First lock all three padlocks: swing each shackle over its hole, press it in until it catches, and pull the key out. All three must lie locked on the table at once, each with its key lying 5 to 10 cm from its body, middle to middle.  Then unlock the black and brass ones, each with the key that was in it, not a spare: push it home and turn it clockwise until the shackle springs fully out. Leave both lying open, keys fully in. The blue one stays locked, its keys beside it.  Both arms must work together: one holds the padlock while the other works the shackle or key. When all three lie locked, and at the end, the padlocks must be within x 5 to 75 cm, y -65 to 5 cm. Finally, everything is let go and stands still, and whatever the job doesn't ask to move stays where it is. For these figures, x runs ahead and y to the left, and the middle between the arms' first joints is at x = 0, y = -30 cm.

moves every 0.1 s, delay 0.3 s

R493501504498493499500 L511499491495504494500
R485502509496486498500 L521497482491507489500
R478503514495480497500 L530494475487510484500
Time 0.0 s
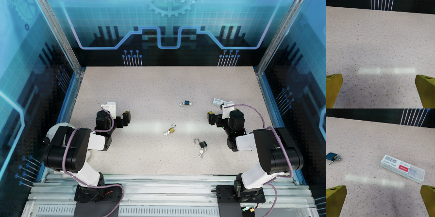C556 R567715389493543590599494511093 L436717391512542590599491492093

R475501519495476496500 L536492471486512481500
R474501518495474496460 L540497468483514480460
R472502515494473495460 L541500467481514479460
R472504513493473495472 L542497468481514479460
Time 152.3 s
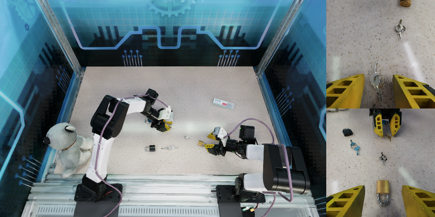C556 R544721349419544538543502590045 L505733375574564478476495403035

L500503501503500503500
L500503501503500503500
L500503501503500503500
L500503501503500503500
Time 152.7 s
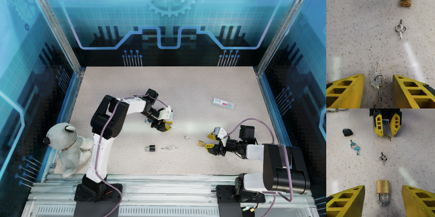C556 R544721349419544538543502590045 L505733375574563479476496403035

L500503501503500503500
L499503501502499503500
L498503500
L497503500
L497502500
L497502500
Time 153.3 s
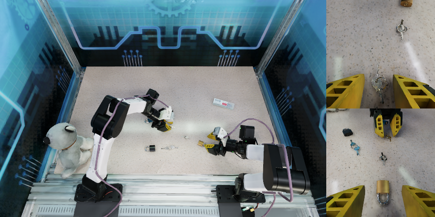C556 R544721349419544538543502590045 L506733376574564480475498403035

L497502500
L497502500500499502495
L497502500500499502495
L497502499499499502494
L497502499499499502494
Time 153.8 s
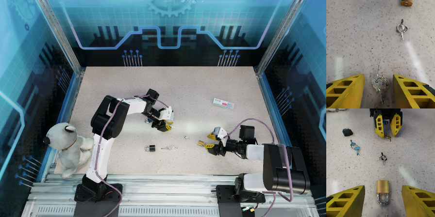C556 R544721349419544538543502590045 L506733376574564480475498403034

L497502498499499502494
L497502497498500502494
L498502497498500502494
L498501497498500501494
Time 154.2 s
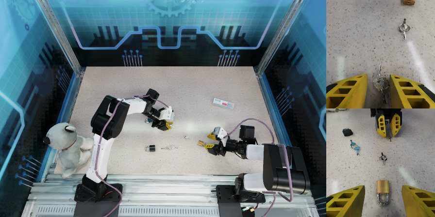C556 R544721349419544538543502590045 L506733377574565482476500403026

L498501497498500501494
L498501497498500501494
L498501497498500501495
L498502497498500501495
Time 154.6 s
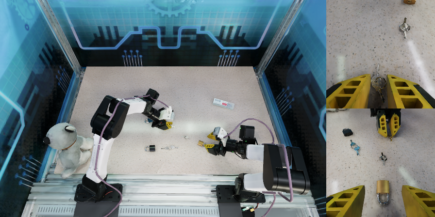C556 R544721349419544538543502590045 L506733377574565482476500403019

L492500499498500501507
L486497502
L478498505
L474498508
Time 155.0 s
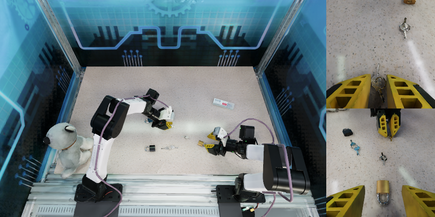C556 R544721349419544538543502590045 L506733377574565482476500403019

L471498512
L472499514
L481499513502500499518
L489499512503500499518
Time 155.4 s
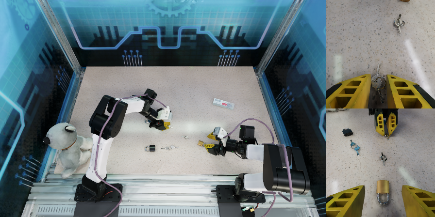C556 R544721349419544538543502590045 L501733376573565479475497403019

L494499512504500499511
L496499515505500499500
L496499515505499499500
L496499515505499499500
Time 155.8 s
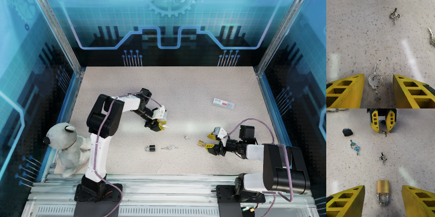C556 R544721349419544538543502590045 L497733375573565477475493403035

R500500500500500500495 L497493514504499499500
R500500500500500500495 L499486512504500498500
R494501503499500498494 L502479507502500498500
R488503507498500496494 L507472503502502496500
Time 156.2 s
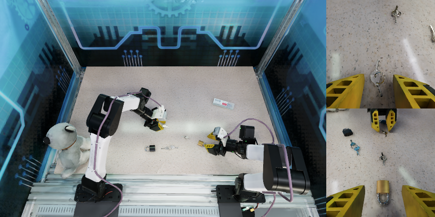C556 R544721349419544538543502590044 L495733377572566478476495403036

R483503511498501494494 L521469493501501493500
R484503517498503492494 L533467486502501490500
R486501522499505492494 L544467479502500488500
R487499527501506492494 L552467474503500486500
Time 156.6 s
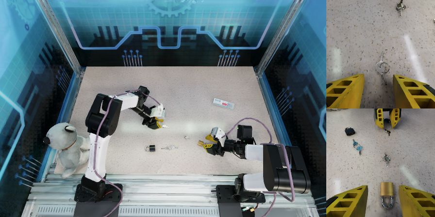C556 R541722348418546535541504591036 L493733379569569480478494403036

R487497529502506492494 L553470477504499485500
R489495528503506493494 L548472484504498484500
R491494526503506494494 L543472490505498484500
R495494523504505496500 L534471497506499485500
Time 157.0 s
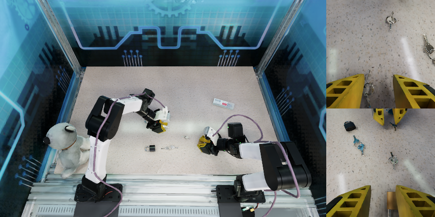C556 R535725349422554531540507591028 L500731371569568478479491403036

R496494521504504497500 L532471497506501485500
R495494520504504497500 L530471497506501486500
R494493519504503498500 L529472494505502486500
R494492518504503498500 L528472492505503487500
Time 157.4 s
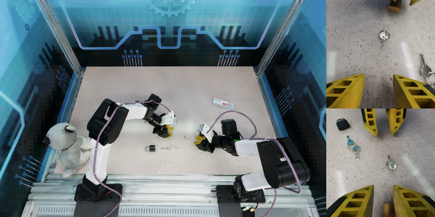C556 R532726352425559531542506590021 L507732366572566480482490402036

R495492518504503498500 L527472493505503487500
R495492518504503499500 L526471494506503487500
R495493517504503499500 L525472493506503487500
R496494516503503498500 L525472493506503487500
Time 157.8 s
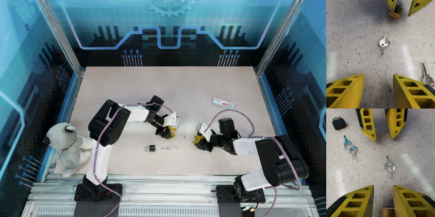C556 R531726353427561531543506590021 L510732365574565481483490402036

R496492516504502499500 L522471495506503488500
R497491516504502500500 L520471497506503488500
R498493514504502500500 L518471499506503488500
R499494512503502500500 L517471498506503489500
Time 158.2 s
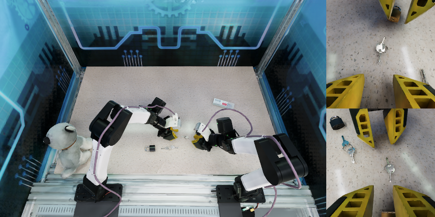C556 R529727354428562531543505590021 L513732363575564481484490402036

R499493512503502500500 L517471498506504489500
R499493511503502500500 L516471498506504489500
R499495508503501500500 L515474498506504490500
R500498504 L512481498504503491500
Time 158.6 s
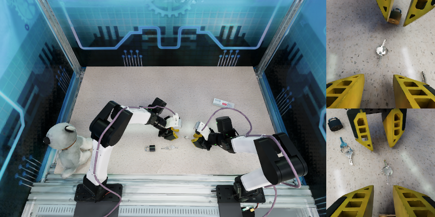C556 R529726355429562532544505590021 L514732363576563482485491402036

R499499502 L508490498501502494500
R499498502 L504497499500501497500
R499498502
R499498501
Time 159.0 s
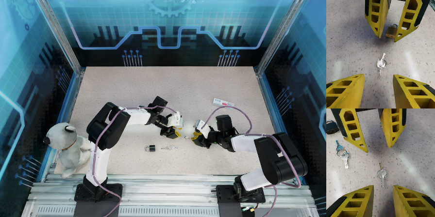C556 R529725357429562534545503589021 L517726363579559484482497402036

R499499501 L499502500
L499503500
L499503500
L499503500
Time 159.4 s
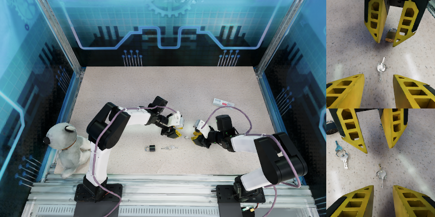C556 R529725357429562534545503589021 L518724363581556483481498402036

L499502500
L499502500
L499502500
L499502500
L499502500
L499502500
L499502500
L499502500
L499502500
R497505501 L499502500
R493510502500501500500 L499502500
R491513503 L499502500
R492511504 L499502500
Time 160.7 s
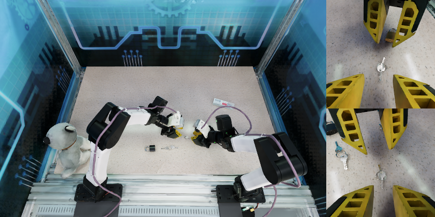C556 R529725358429562534545502589021 L518724363581556483481498402036

R494509505501503500500 L499502500
R497507504501503500500 L499502500
R500507502 L499502500
R502508501
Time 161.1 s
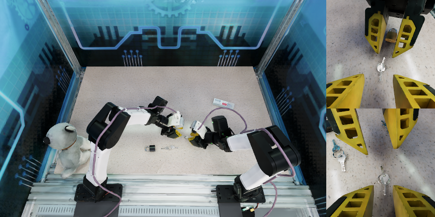C556 R526729358429562533544503590021 L518724363581556483481498402036

R502509499
R503510497
R503510496
R503509495
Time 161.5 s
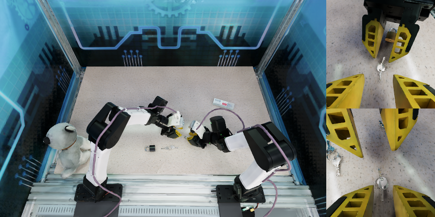C556 R525730360429562535545501589021 L518724363581556483481498402036

R504508494
R504506493
R504506493
R504507492
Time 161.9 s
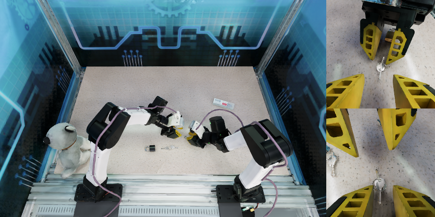C556 R524732361429561536545501589021 L518725363581556483481497402036

R505507492
R504506493
R503503496
R502503497
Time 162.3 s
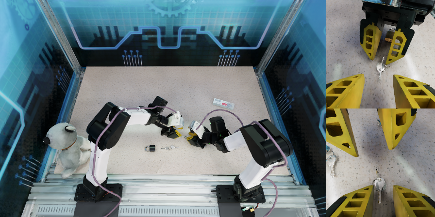C556 R525732360429561536546501589021 L518725363581556483481497402036

R502503497
R502503497
R501503497
R501503497
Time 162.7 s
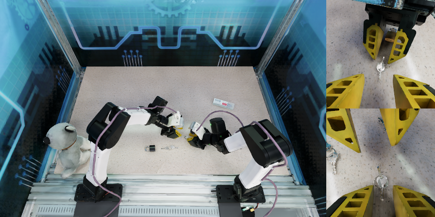C556 R525732360429561536546501589021 L518725363581557483481497402036

R501503497
R502503498
R502503498
R501503497
R501503497
R501503497
R501503498
R501503498
R501502498
R501502498
R501502498
R501502498
R502500497
R503497497
R503499497
R502500498
R501501500500500500494
R501500500500500500494
R501501499500500500490
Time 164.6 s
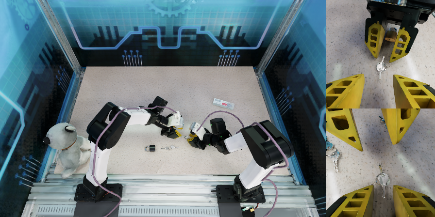C556 R525732359430562536546501589021 L518725363581557483481497402036

R501501499499499500491
R501501499499499500493
R501501499499499500495
hold
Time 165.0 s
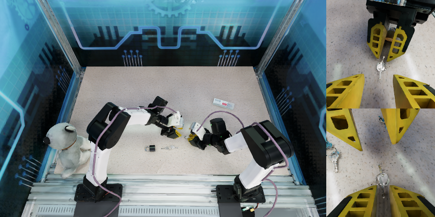C556 R525732359430562536546501589010 L518725363581557483481497402036

hold
hold
hold
R500494499500499501504
R499488500
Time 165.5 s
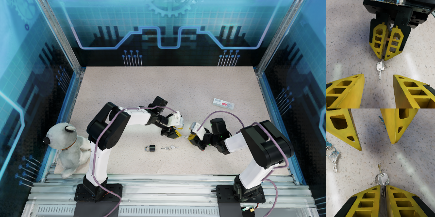C556 R525732359430561536546501589004 L518725363581557483481497402036

R499479500 L504498498500505499500
R498472502 L508496498499509498500
R497469506503500501500 L509494498499511497500
R495465513507500502500 L511490495499512496500
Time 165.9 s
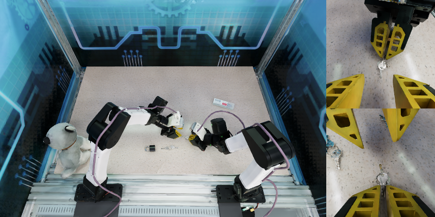C556 R526732358430562535546503589004 L518725363581557483481497402036

R493462519509500503500 L509489491498513495500
R492462522511500504500 L509490490497512495500
R491463522512500504500 L508491489497512496500
R491467522512500504500 L506492489496509496500
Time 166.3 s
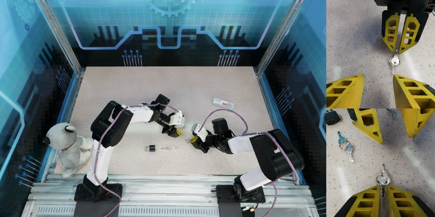C556 R528730353432567528546509588004 L520725364579557478474499404036

R491469523512500504500 L508490489496510496500
R491471524513500505500 L509490488496511496500
R490470525514500505500 L511489489496513495500
R490470525514500505500 L510490487496512496500
